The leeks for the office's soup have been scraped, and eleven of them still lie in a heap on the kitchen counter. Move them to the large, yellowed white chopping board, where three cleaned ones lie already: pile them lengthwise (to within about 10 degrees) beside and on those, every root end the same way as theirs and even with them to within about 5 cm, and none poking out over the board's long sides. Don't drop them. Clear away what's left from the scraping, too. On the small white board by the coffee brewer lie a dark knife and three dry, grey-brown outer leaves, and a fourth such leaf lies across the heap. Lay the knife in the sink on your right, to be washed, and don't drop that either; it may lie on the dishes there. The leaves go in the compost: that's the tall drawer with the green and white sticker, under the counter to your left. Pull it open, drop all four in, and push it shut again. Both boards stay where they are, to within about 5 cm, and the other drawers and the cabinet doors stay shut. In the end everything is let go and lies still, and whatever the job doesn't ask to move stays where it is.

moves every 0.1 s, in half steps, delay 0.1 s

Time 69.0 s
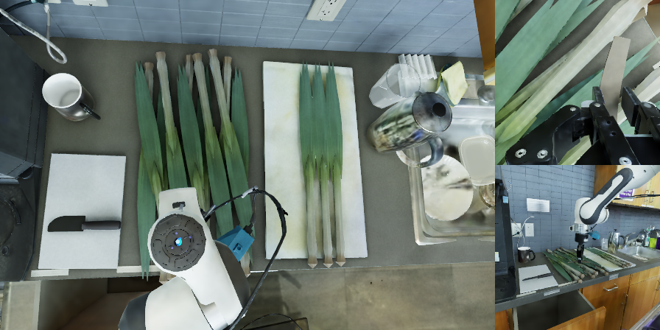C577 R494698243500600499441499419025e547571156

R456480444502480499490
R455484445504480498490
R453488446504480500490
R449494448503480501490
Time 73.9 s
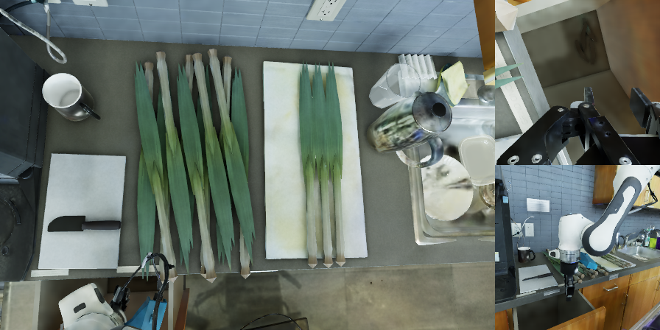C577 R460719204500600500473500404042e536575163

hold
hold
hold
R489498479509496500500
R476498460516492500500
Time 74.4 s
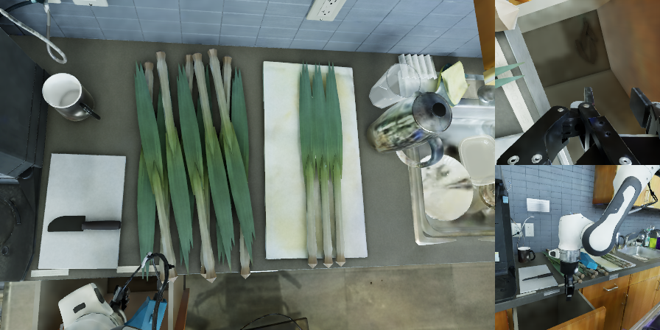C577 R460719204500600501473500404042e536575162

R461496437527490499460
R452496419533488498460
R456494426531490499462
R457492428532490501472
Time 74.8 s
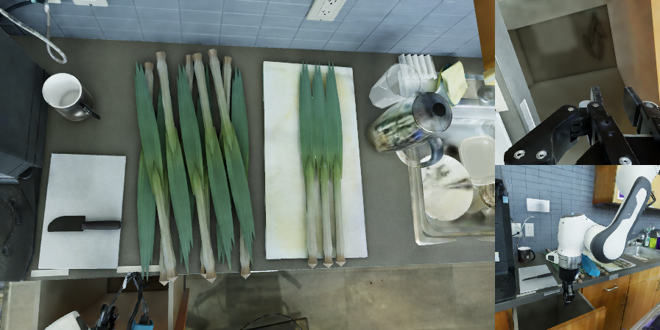C577 R453718194501599514480514403019e534575159

R455492433534490500481
R460496442530492500491
R458498439533492498500
R453500439535492497500
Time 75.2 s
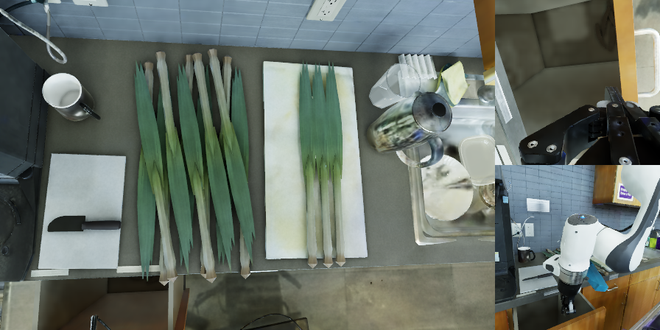C577 R447718183499596529486529405000e530575154

R452500449532492496500
R442514447532492496500
R436530448533492494500
R441538457528494494500
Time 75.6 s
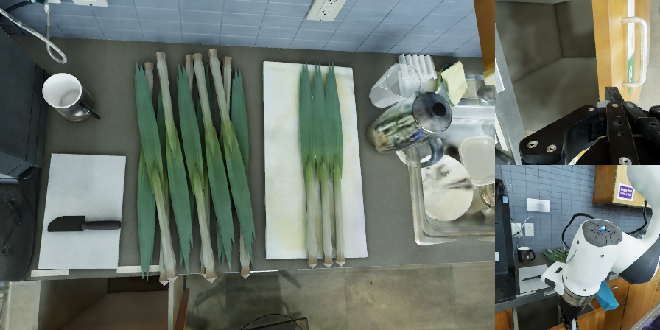C577 R441716175498589546492546412000e525576151

R439562462527494495500
R437578471527494495500
R441580479524494494500
R444592489521496493500
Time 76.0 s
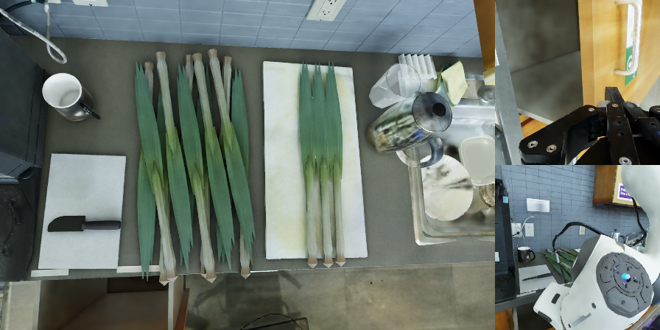C577 R435722169497581559497559419000e515582153

R446598502520496494500
R450596509519498497500
R457590514514498497500
R465580514512500498500
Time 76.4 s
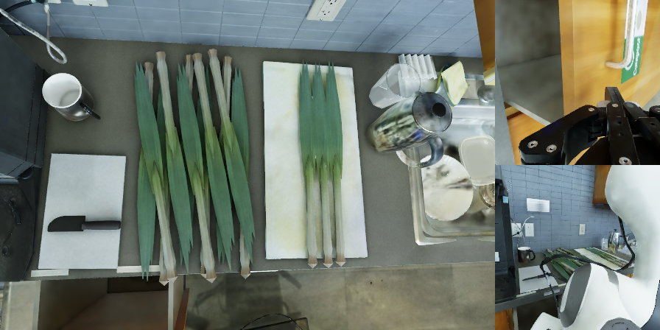C577 R430733170498576565500565424000e503592155

R471568513510500497500
R474556511509500500500
R478546510509500500500
R480540506507500501500
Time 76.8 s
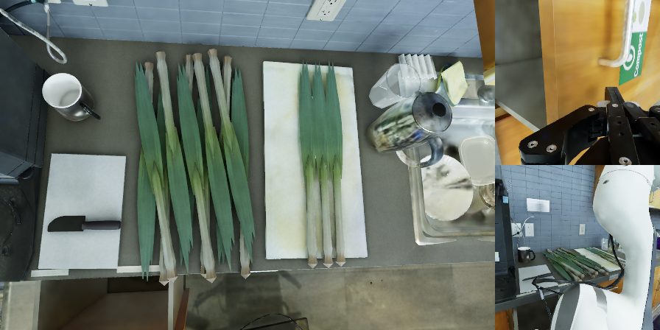C577 R428740172498573568501568427000e497598156

R484538504506498499500
R484536504506498499500
R487536505506500499500
R487536505506500499500
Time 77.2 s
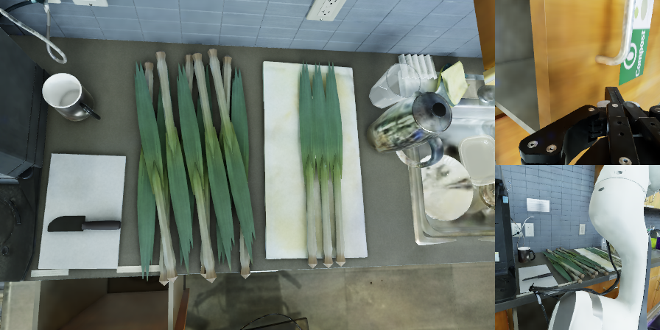C577 R427742173498573569502569427000e495601157

R489532501
R490526498
R492522498
R492518498
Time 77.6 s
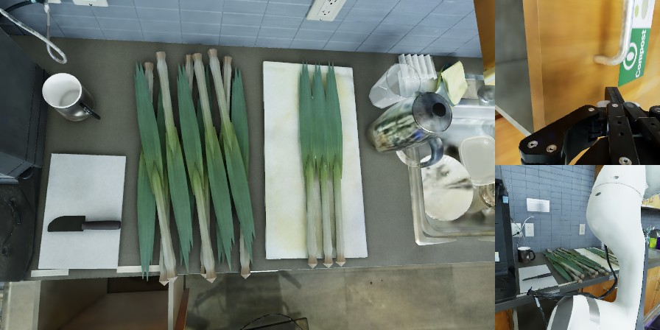C577 R426744174499572569502569428000e494602157

R492518498
R492518498
R494518497
R496514497
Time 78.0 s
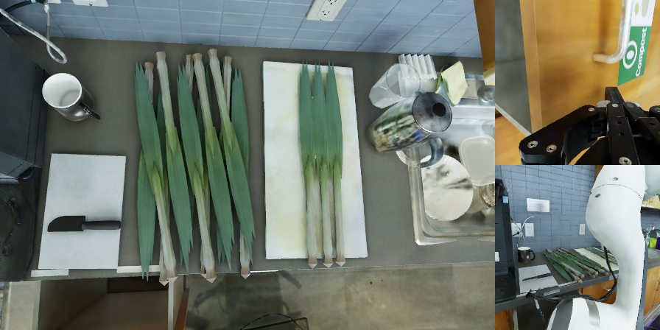C577 R426745174499571570502570429000e493604156

R497508499
hold
hold
R501496502
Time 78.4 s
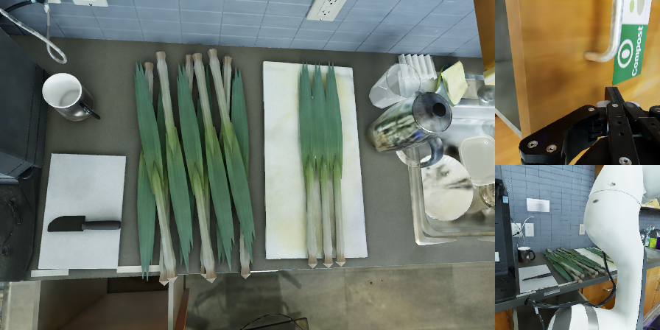C577 R425747174499571571502571429000e492605156

R503496501
R503496501
R503496501
R503496501
R503496501
R503496501
R503496501
R503496505
R501496511
R501496520
R503498526
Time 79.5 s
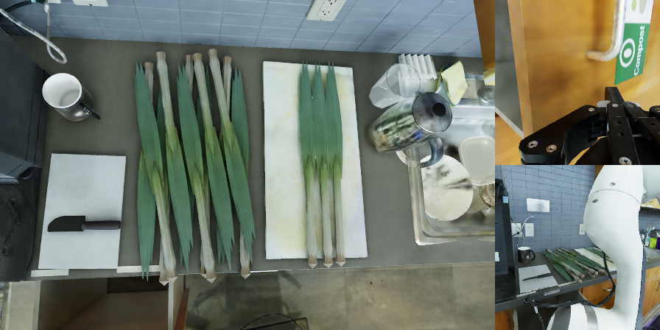C577 R425747175499570571502571430000e492605157

R501498531
R501500531
R500500538
R499500553
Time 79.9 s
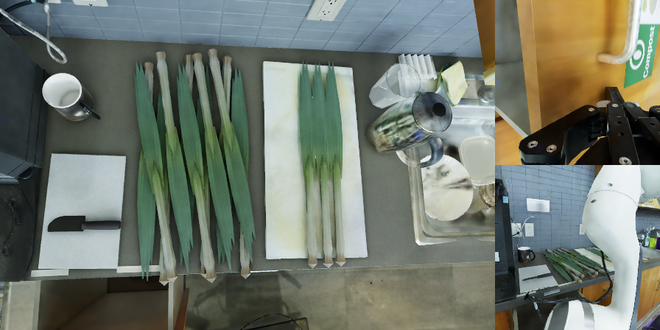C577 R425746178499570571501571430000e492605158

R498500576
R499500596
R498498615
R497498626
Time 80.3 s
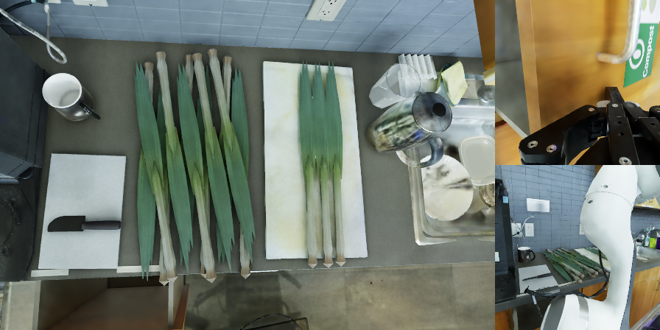C577 R425747185498571571502571429000e494605161

R499498605
R499498605
R498498601
R494502574
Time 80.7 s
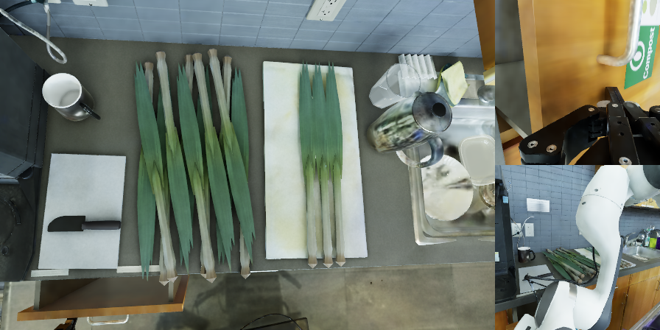C577 R425746200499570571501571430000e496605165

R493502572
R491504573
R491506573
R490508574
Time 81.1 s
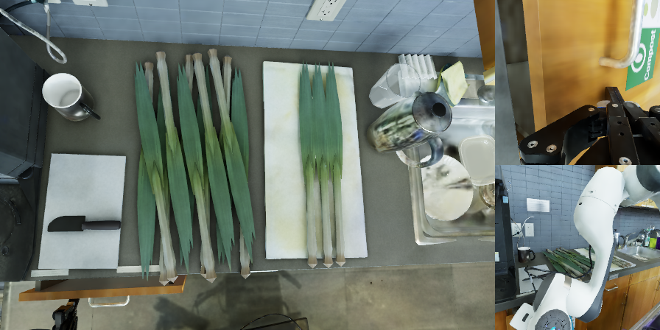C577 R425745209499570571501571430000e497605168

R490508574
R489508569
R491508555
R492510548
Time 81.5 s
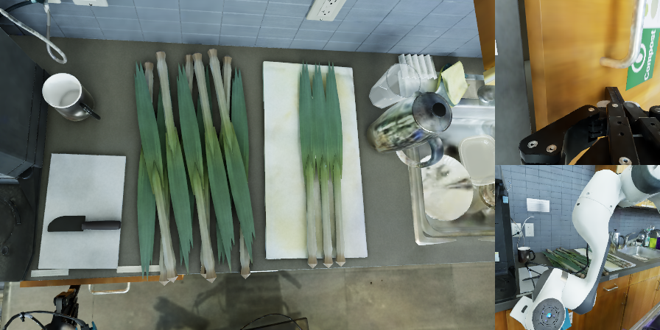C577 R425745217499570571501571430000e498606171

R490512540
R488514529
R489514526
R488514529
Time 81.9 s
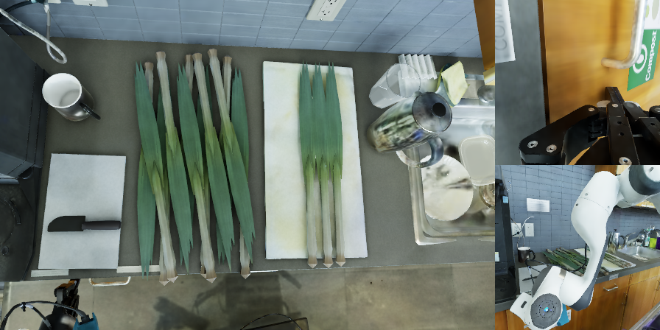C577 R425745221499570572501572430000e498606172

R488514529
R488514533
R488514536
R489514538
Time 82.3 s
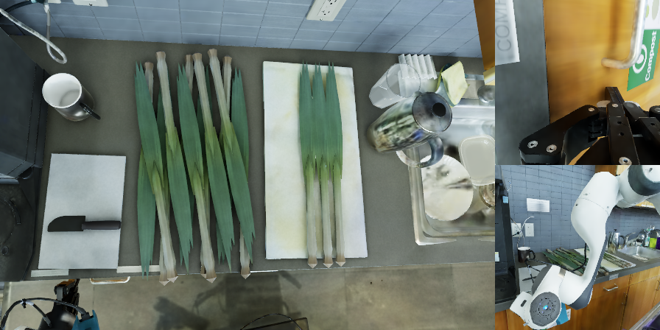C577 R425745222499570571501571430000e499606173

R488514533
R488514529
R489514522
R490514519
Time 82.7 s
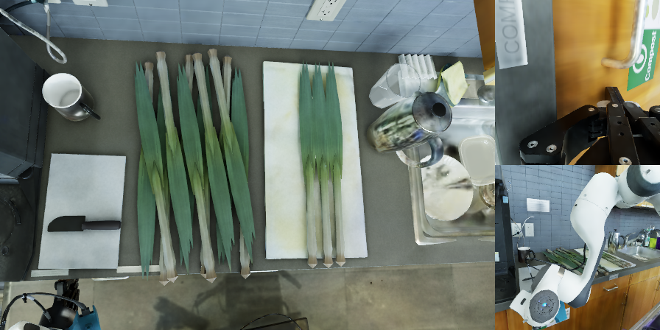C577 R425745224499570571502571430000e499607174

R492512518
R494510519
R496508518
R496506518
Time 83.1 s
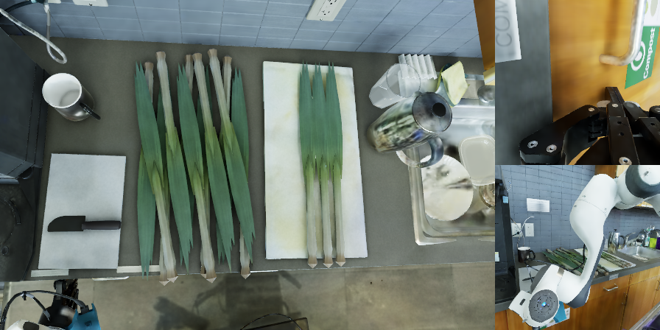C577 R424746224498571570502570429000e498608174

R497504520
R499504519
R499504519
R499502519
R499502519
R501502518
R501500518
R501500518
R506490490
R510482463
R515472435
R516472432
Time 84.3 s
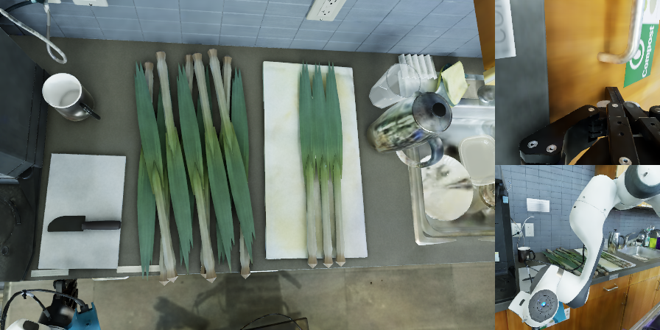C577 R423746224498572570503570429000e499607174

R529438405491500500500
R544406388481502499500
R559372386470504498500
R556390411474502498500
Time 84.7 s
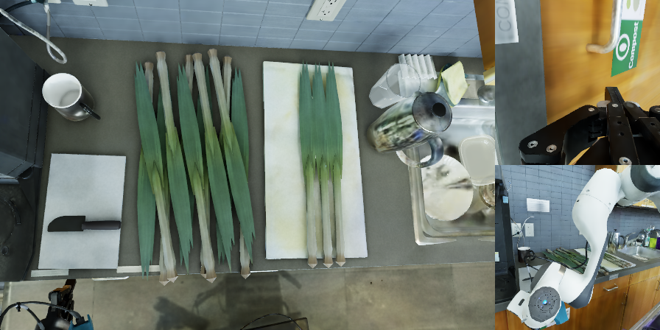C577 R423739214498576565502565424000e503601171

R563382423471500497500
R569380438464500497514
R569370447455500497508
R567364477451500497519
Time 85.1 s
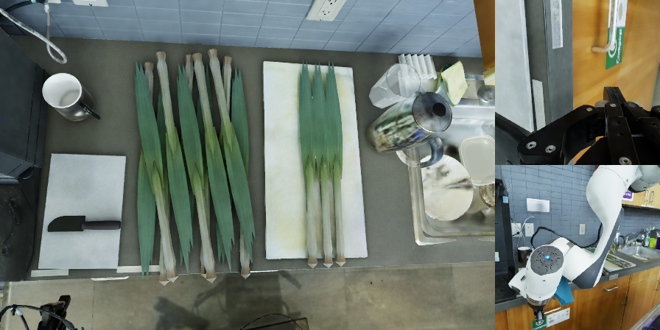C577 R427722210499586551501551414012e515588168

R567366503452498499510
R561400521456498499529
R556434529459498499519
R546464523463500499517
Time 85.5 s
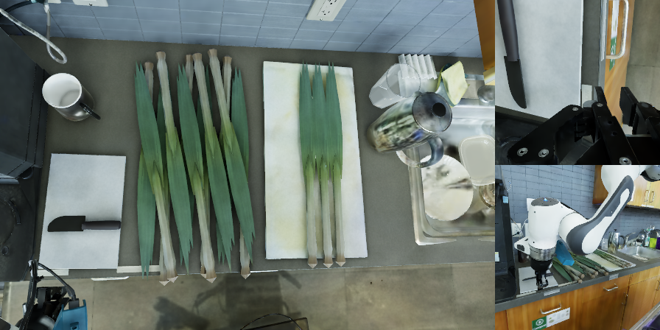C577 R434703219499595531500531405030e528579166

R534488525468500499516
R524498532471500497507
R519504535472500495506
R514512538472498495500
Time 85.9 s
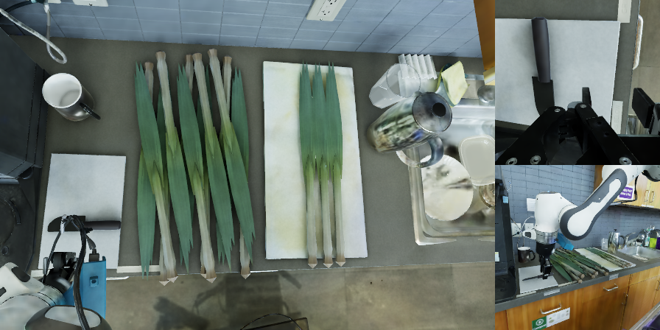C577 R440700232498598520500520402046e532579169

R508520541473498496500
R505524538474498498500
R498522522478500498500
R495520512480500497500
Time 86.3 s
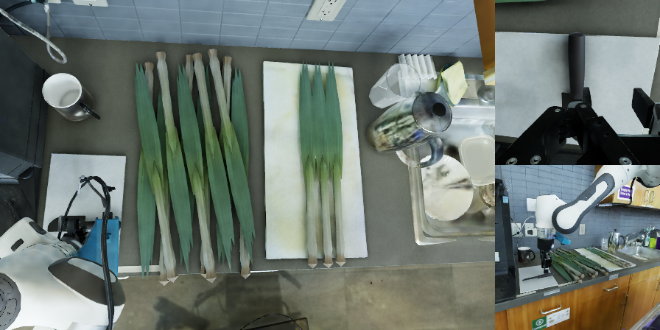C577 R444701245499599512500512401046e533583177

R493516504480500497500
R492514498482500496500
R492512493483500498500
R491510487485498497500
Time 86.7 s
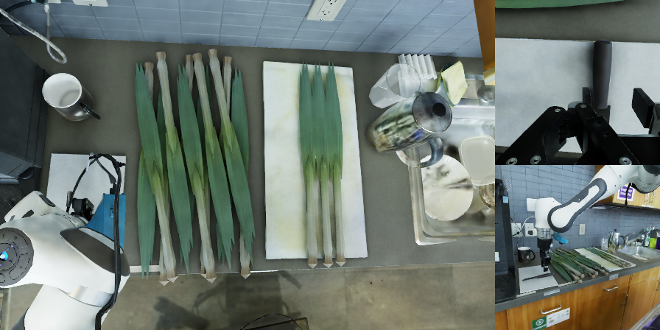C577 R445703252499600508500508400046e533587183

R491510480486498499500
R489508476486500499500
R490506473486500499500
R490506473486500496500
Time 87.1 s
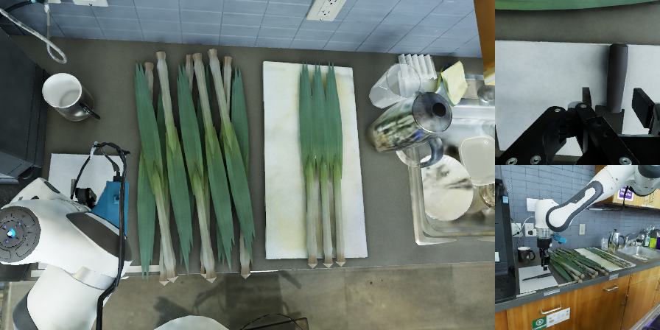C577 R446704256499600506500506400046e533589185

R490506473486500496500
R490506469487498498500
R487504464487498498500
R487504459488498499500
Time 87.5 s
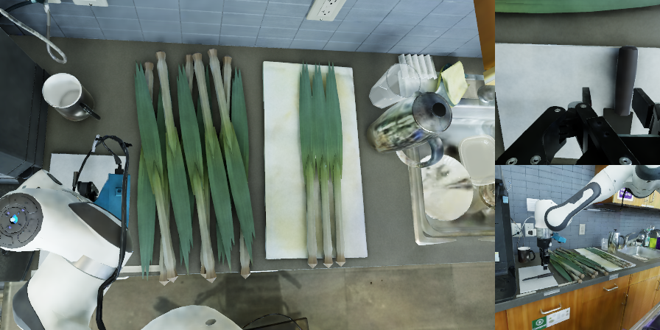C577 R446704258499600504500504400046e532591187

R487502455490500498500
R488502452490500498500
R488502452490500498500
R489502458492500498500
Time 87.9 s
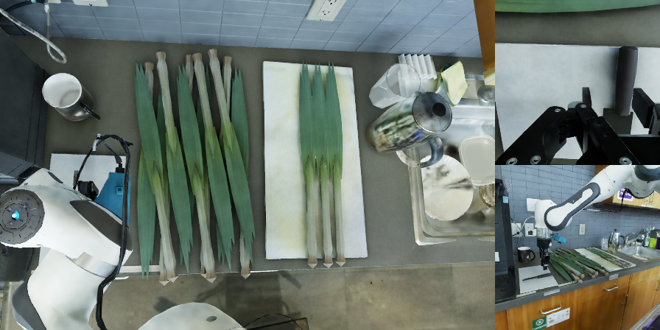C577 R446705256499600502500502400046e532591187

R492500468
R496498480
R502498490
R506498499
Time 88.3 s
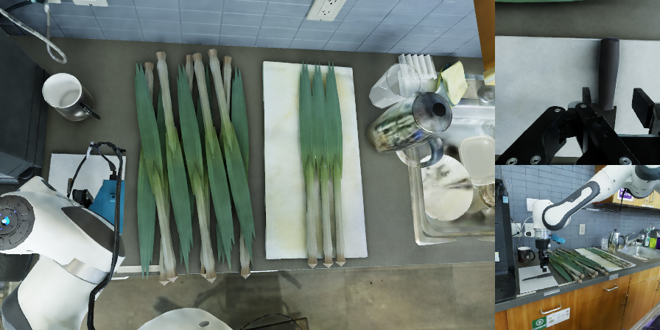C577 R444705252500600499501499400046e531591187

R507498501
R507498501
R507498501
R507498501
R507498501
R504498500
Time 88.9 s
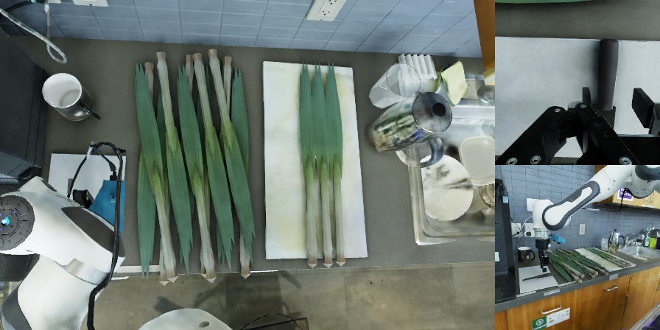C577 R444705252500600499501499400046e531591187

hold
hold
hold
hold
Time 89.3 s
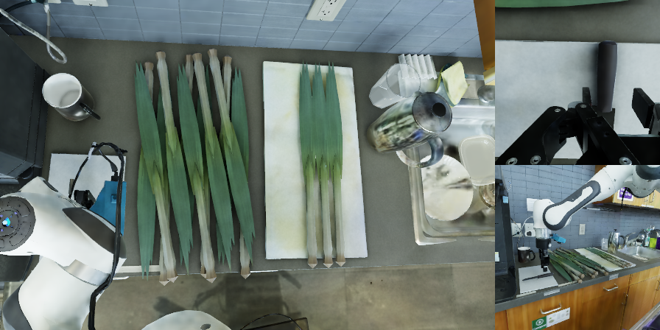C577 R445705252500600500500500400046e532590186

hold
R496516502500498500500
R496528502
R495536503501496502500
R492540506
R490540510501494502500
R489538513503494501500
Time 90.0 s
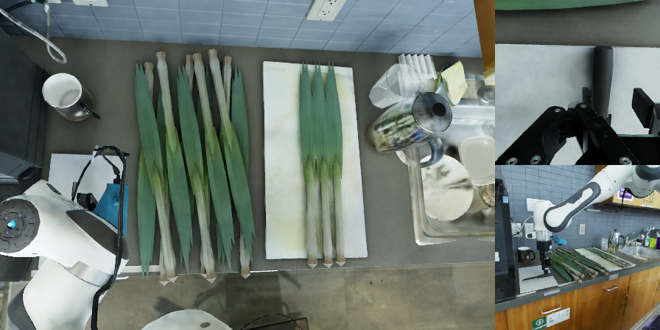C577 R446708251501600498500498400046e532591187

R487536514504494503500
R485534515504496503500
R487534514504496503500
R488530516505496502500
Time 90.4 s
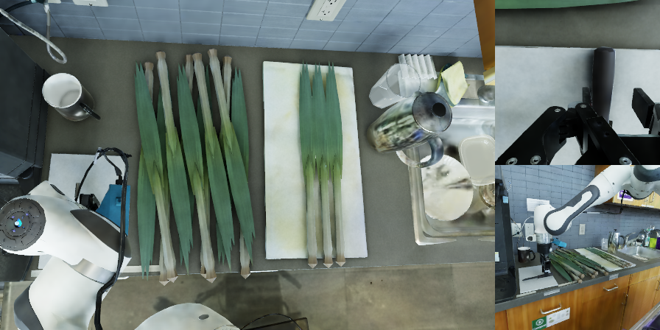C577 R446711251500600498501498400046e531592188

R488526516505496502500
R487520514504496500500
R486516512
R486516512
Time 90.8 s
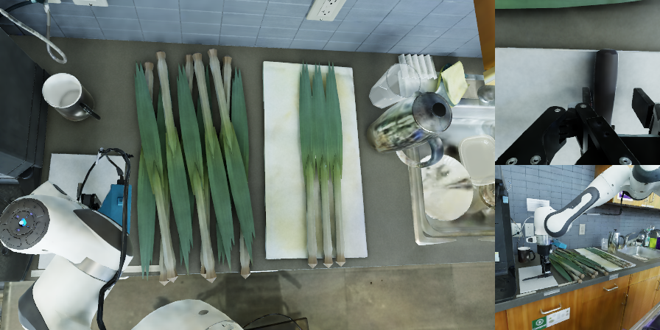C577 R446712251500600498501498400046e531593189

R487514514
R487514514
R488510511
R491504509
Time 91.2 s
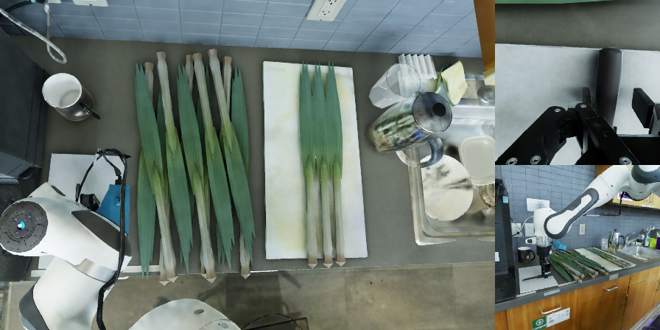C577 R445714251501600500503500400046e530593189

R493500508
R496498505
hold
hold
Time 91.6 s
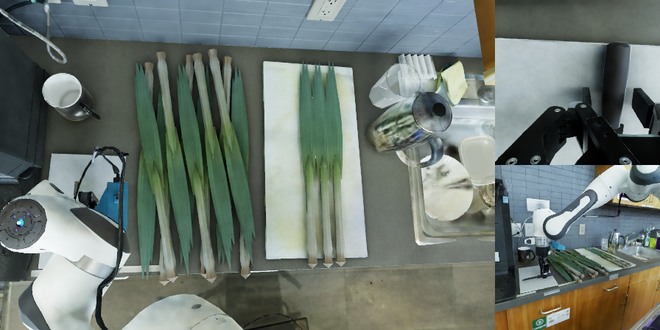C577 R444714253500600500503500400046e530594190

R503498496
R504500498
R504500498
R504500498
R504498498
R504498498
R504500498
R504498498500500500460
R504500498500500500460
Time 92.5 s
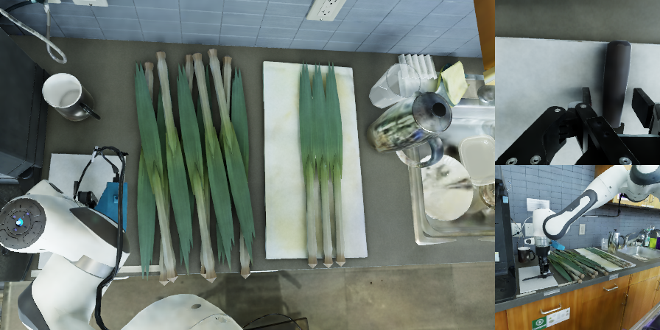C577 R444714253500600500503500400042e530595190

R504500498500500500460
R504500498500500500467
R504498498500500500477
R504498498500500500479
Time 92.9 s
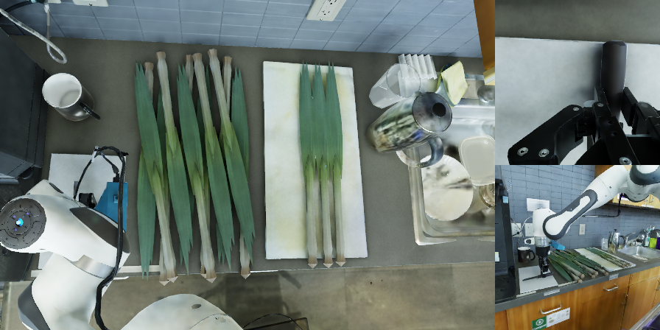C577 R444714253500600500503500400021e530594189

R504498498500500500479
R504498498500500500479
R504498498
R504498498
R504498498
R504498498
R504468498
R504438498
R529426498
R552422495
R570428492
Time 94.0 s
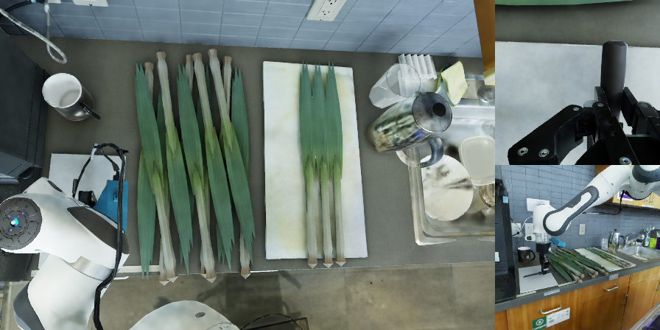C577 R447707254501600501501501400021e532591187

R564448488
R570458487
R573464484
R580464484496496505490
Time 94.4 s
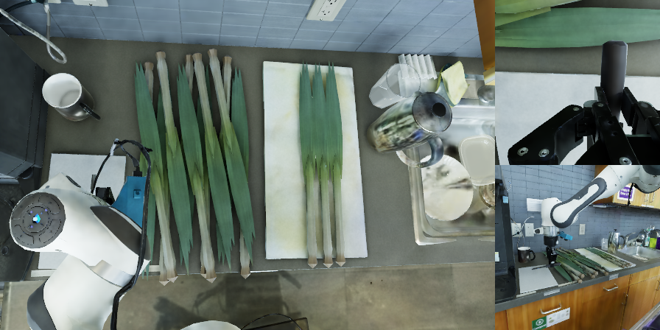C577 R458701255502600501501501400021e538585181

R561468487
R562472489498498505490
R565478490
R574482490501498506490
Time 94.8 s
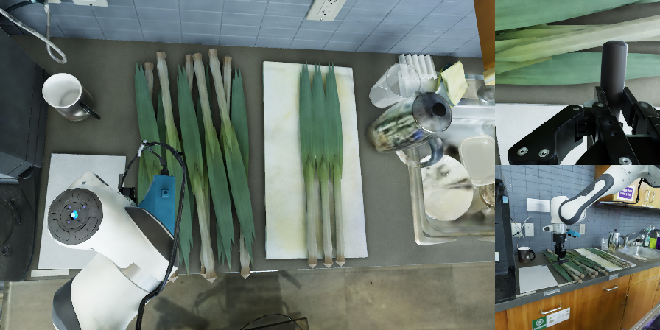C577 R471698254503600499500499400021e542580176

R558484494501498506490
R562486496504498507490
R564486497504500507490
R572488498504500507490
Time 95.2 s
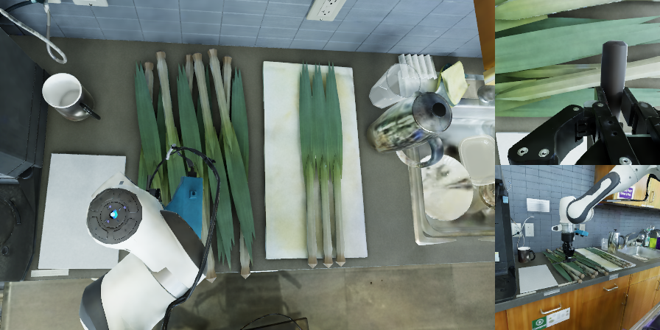C577 R483698253503600498499498400021e546577171

R559488500504498507490
R563486503504498507490
R567486503504498507490
R575486505504500507490
